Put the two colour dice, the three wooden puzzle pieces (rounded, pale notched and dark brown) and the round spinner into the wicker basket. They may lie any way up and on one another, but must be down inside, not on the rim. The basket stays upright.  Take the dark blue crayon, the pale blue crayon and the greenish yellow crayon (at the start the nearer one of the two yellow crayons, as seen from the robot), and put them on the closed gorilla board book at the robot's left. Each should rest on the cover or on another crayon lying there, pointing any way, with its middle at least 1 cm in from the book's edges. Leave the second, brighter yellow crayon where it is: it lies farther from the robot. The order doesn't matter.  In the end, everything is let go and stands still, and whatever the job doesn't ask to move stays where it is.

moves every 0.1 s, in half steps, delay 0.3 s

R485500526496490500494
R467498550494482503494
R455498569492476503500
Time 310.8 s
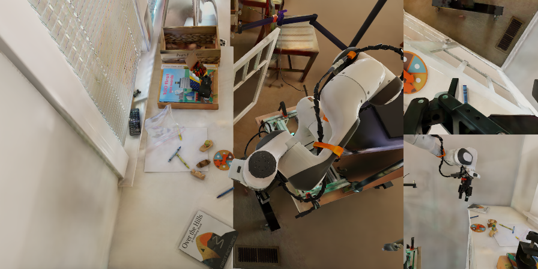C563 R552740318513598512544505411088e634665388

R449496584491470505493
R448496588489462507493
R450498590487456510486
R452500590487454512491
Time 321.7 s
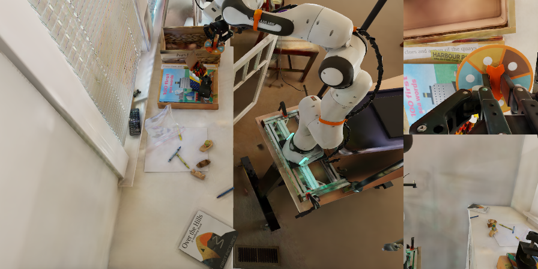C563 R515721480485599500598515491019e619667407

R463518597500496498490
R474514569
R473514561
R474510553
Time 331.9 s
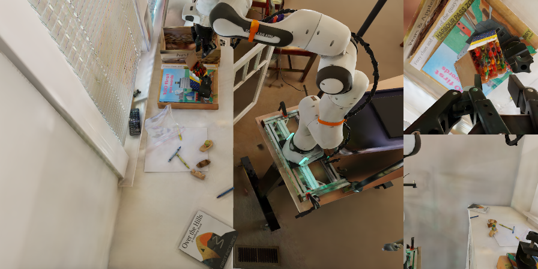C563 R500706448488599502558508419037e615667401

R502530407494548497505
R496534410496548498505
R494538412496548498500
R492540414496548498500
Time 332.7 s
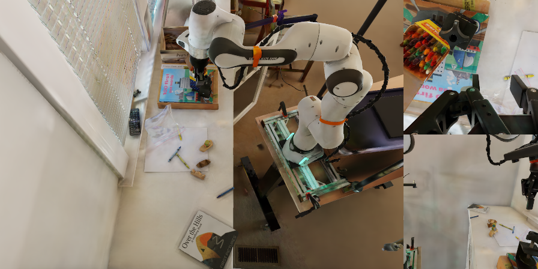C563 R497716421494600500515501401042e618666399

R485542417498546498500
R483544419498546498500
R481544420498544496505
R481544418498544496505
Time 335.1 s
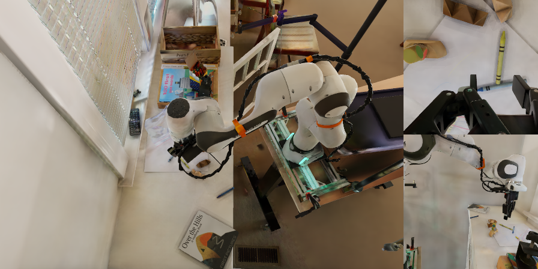C563 R484753358499600502425501434047e601671382

R489504475494502499500
R492500479
R494496483
R496494484
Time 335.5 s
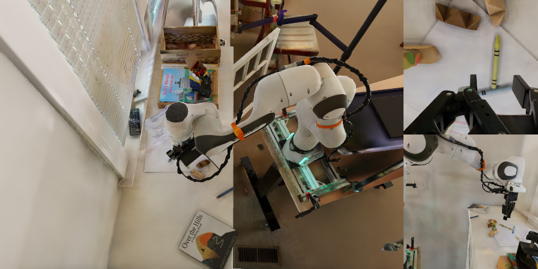C563 R483754355499600502424501435047e599672381

R496494486
R497496488
R497498494
hold
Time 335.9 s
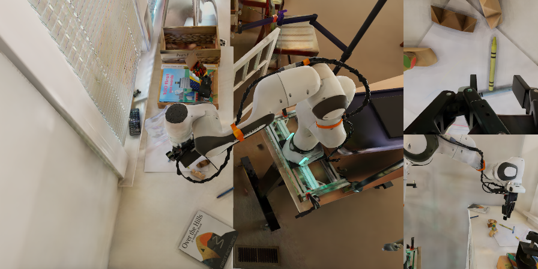C563 R482755354499600501424500435047e599672381

R502500504
R505500506
R505498506
R504498504
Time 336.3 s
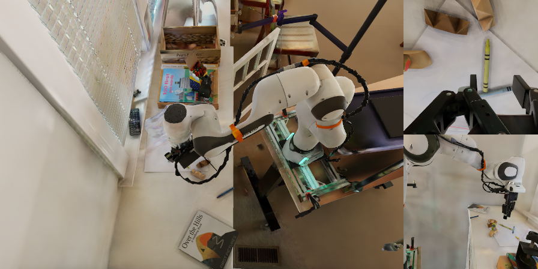C563 R481754352498600500424499435047e598672380

R504498502
hold
hold
R500524500500498500479
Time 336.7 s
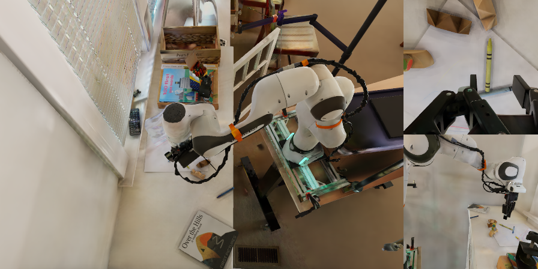C563 R482754353500600500423500436047e598673380

R500544500500498500479
R498556500500498500482
R498562500500498502491
R494556501
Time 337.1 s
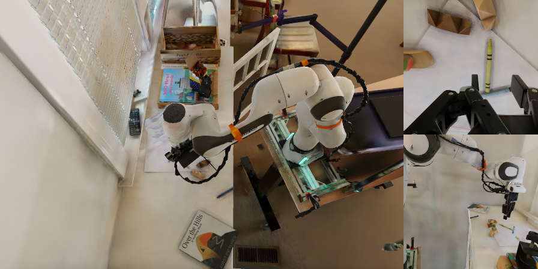C563 R482755353500600500424500435039e598673380

R496548500
R496538500
R496532498
R496524498
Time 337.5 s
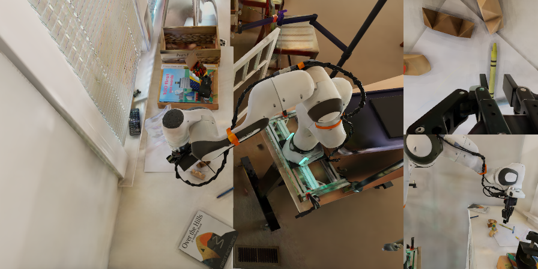C563 R482762353502600501424502435025e596674379

R498522498
R498524498
R498526498
R498524498
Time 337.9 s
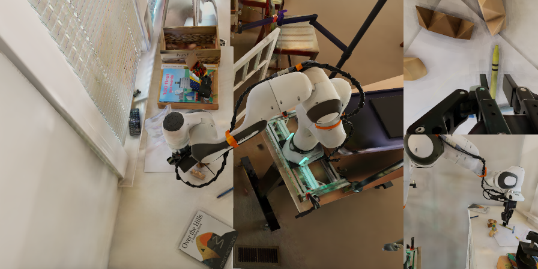C563 R482766353502600501424502435025e595674379

R496518498
R496514498
R496510498
R496508498
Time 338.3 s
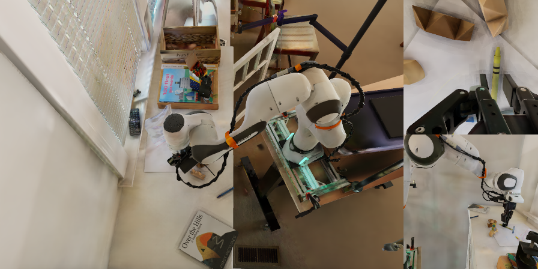C563 R482768353502600501424502435025e595674379

R496508500
R500506500
R502504500498500502476
R504500500498500500476
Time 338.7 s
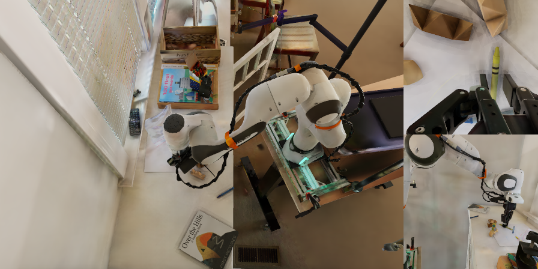C563 R481769353501600501424501435025e595674379

R506498501500500500479
R508500503500500500489
R506498503500500500494
R506498503500500500494
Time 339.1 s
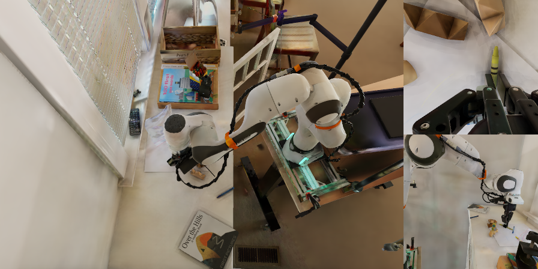C563 R481770353500600500424500435009e595674379

R504498502502500500494
hold
hold
hold
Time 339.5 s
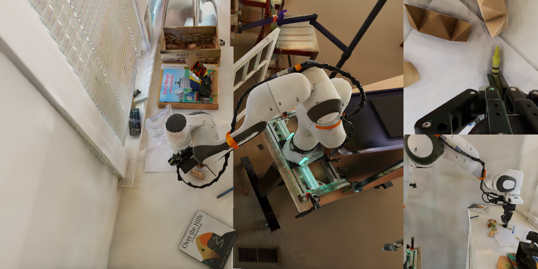C563 R482770353500600500424500435007e595674379

hold
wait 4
R498500502
R496500502
R498500502
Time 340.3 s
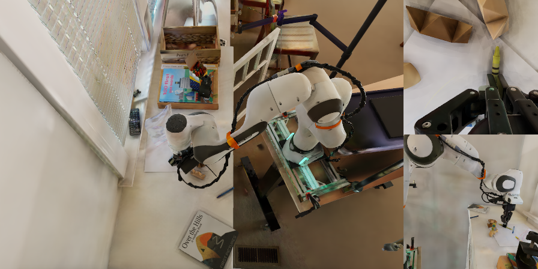C563 R482770353500600500425500434007e596674379

hold
hold
hold
hold
R498482500
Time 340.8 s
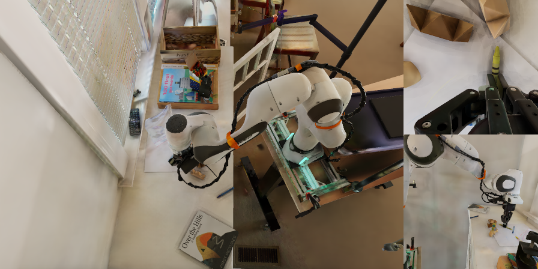C563 R482770353500600500425500434007e596674379

R498464500
R503438488500498498494
R511420475500496498494
R521418451500488498494
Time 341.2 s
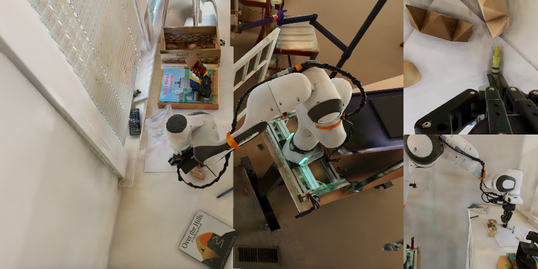C563 R482769353499600501424500435007e596674379

R527426435500482498494
R533442422500476498494
R535454416500470498494
R535466414500464498494
